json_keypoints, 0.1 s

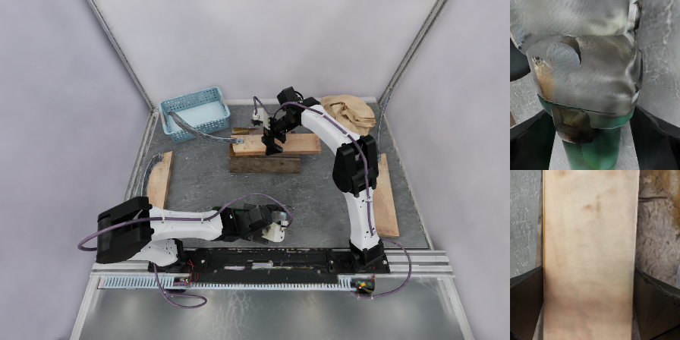R 422 -6 117, 0 70 -71, 100 0 0, 80. L 145 44 34, 37 -38 -85, -88 13 -45, 69. Camera -113 13 855, 49 3 -87, 1 -100 -3
{"right": {"points": [422.2, -90.5, 202.6, 372.0, -6.1, 117.3, 472.2, -6.1, 117.3]}, "left": {"points": [99.9, 89.9, 135.6, 105.5, 50.1, 14.0, 184.1, 38.6, 54.0]}}

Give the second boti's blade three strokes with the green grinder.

{"right": {"points": [421.0, -91.6, 196.3, 389.5, -8.9, 110.0, 449.4, -8.8, 108.9]}, "left": {"points": [101.2, 90.7, 172.9, 127.9, 46.9, 61.8, 170.0, 41.5, 84.5]}}
